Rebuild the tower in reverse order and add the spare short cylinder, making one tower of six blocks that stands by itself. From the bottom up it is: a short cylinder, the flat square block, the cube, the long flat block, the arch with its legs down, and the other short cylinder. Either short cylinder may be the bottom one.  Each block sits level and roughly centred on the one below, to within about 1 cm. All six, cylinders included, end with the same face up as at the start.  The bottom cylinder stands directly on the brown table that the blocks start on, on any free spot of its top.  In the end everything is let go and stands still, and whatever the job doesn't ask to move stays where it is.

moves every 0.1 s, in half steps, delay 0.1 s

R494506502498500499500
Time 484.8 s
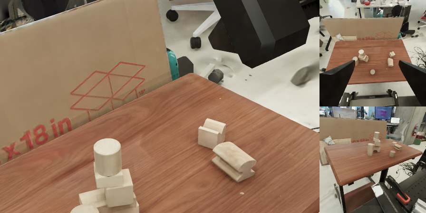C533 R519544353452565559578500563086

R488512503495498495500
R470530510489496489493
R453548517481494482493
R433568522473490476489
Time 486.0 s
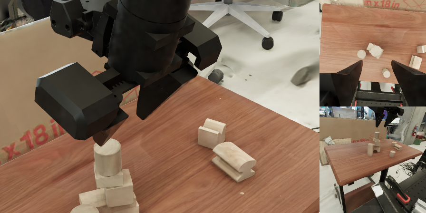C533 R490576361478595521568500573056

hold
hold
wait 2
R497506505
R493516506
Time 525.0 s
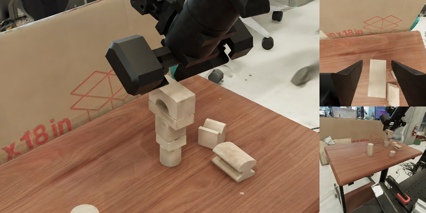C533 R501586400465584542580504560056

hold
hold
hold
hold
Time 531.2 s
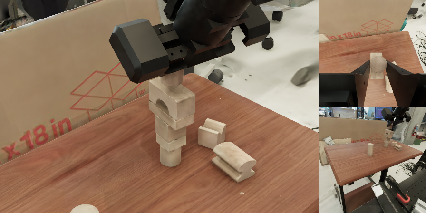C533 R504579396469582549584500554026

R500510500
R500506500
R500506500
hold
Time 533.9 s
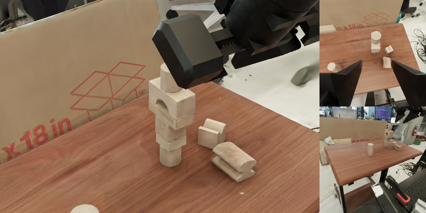C533 R516569378469582549584500554057

hold
hold
hold
hold
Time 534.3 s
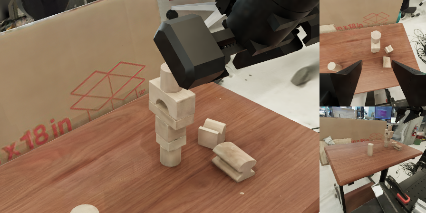C533 R516569378469582549584500554057

hold
hold
hold
hold
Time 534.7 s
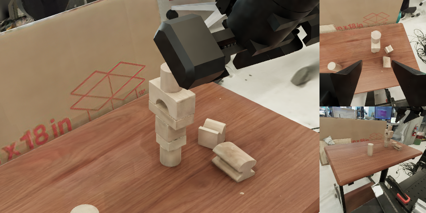C533 R516569378469582549584500554057

hold
hold
hold
hold
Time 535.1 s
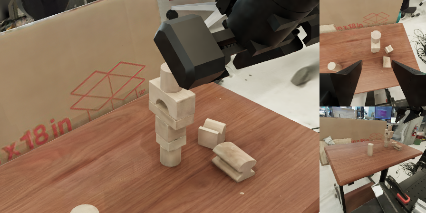C533 R516569378469582549584500554057

done
